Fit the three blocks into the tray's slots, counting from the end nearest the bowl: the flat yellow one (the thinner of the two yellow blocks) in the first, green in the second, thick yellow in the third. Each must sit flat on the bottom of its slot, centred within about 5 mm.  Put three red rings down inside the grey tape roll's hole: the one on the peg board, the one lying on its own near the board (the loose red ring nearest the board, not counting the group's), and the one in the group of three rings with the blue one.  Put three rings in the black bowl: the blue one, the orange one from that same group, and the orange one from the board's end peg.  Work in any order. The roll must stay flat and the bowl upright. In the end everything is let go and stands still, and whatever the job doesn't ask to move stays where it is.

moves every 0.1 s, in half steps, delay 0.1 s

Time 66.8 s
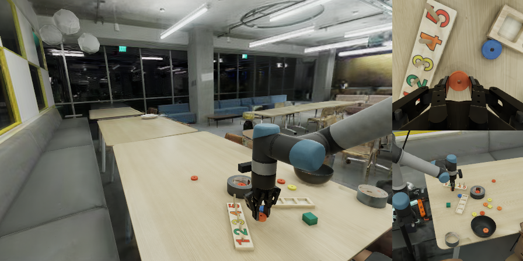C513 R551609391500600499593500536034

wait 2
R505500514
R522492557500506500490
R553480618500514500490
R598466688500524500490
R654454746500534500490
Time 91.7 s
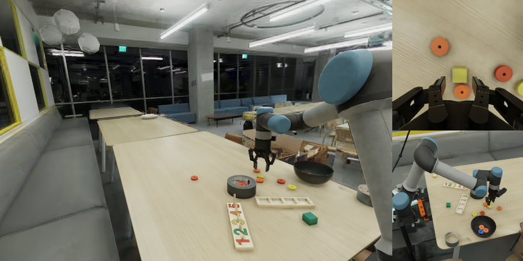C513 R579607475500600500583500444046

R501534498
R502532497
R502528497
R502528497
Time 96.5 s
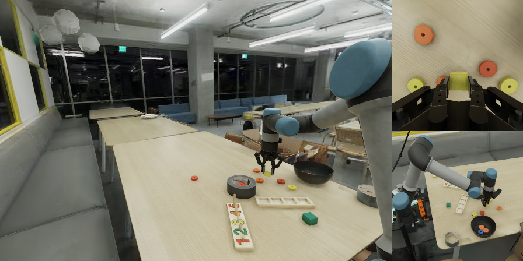C513 R585606463500600499588500453030

R589494281501440498490
R580506279501440498490
R569516291501444498490
R554520320500452500490
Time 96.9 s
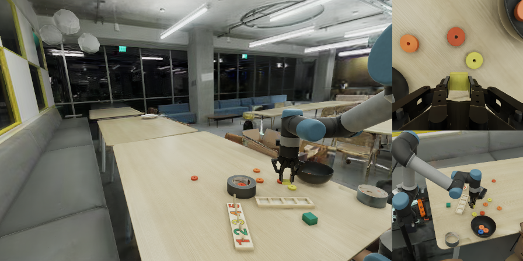C513 R596605439500600499597500476030

R539520364500464500490
R524514410500476500490
R513508447500486500490
R506504472500494500490
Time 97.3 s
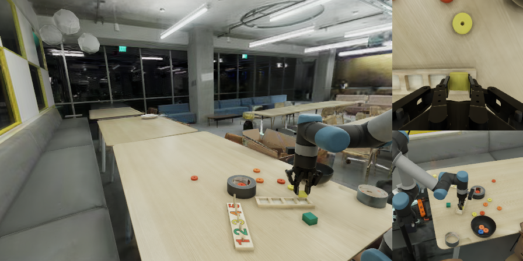C513 R602607421500600499600500492030

R503500487
R502500494
hold
hold
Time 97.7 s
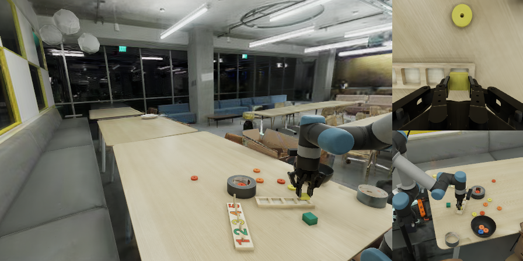C513 R602608418500600499600500494030

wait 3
R502504501
R502510501
R502514501
R502518501
R500520500
R500524500
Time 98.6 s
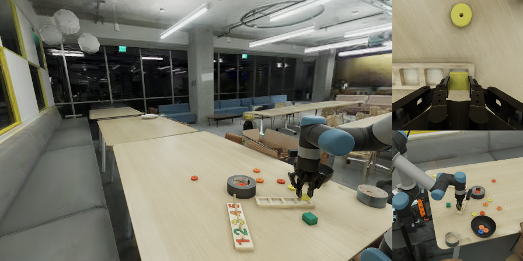C513 R602609418500600500600500494030

R500522500
R500520500
R500516500
R500510500
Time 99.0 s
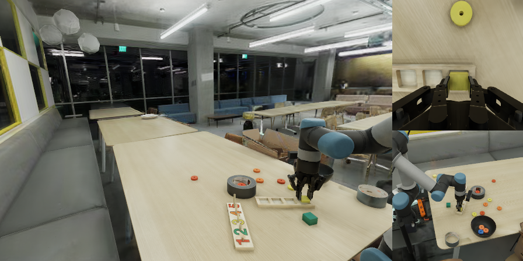C513 R602611418500600500600500494030

R500508500
R500506500
R500504500
hold
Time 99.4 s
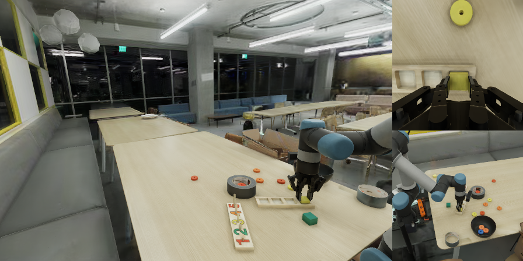C513 R602612418500600500600500494030

R500502500500500500514
R500500500500500500508
R500496500500500500508
R500492500500500500508
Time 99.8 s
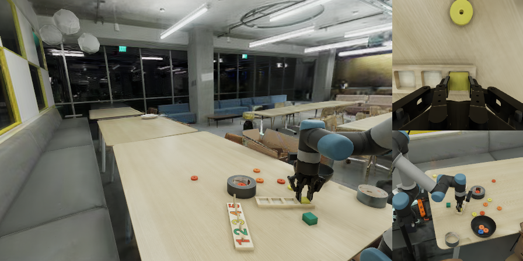C513 R602612418500600499600500494030

R500480500500500500508
R500468500
R500458500
R499452502
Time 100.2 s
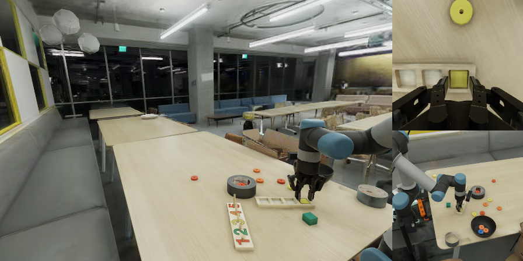C513 R602611418500600499600500494038

R500448503502500501509
R500448503502500501509
R500458503502500501509
R500468503503500500509
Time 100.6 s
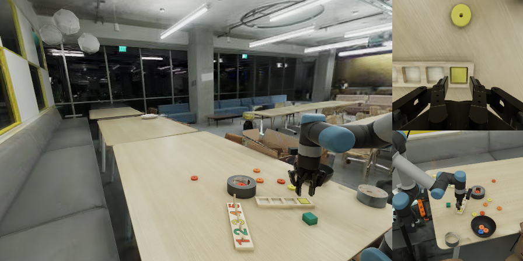C513 R602606418500600499600500494038

R500478503501500498505
R500486503
R499490502
R498492503
